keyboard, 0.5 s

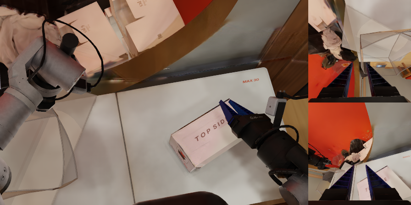R 193 885 289, -50 33 80, 77 60 23, 37. L -326 950 326, -35 94 3, 8 7 -99, 44. Camera 1168, 0 95 31, 100 0 0

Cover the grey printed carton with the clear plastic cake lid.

R> x1 L> a13 f39 s2
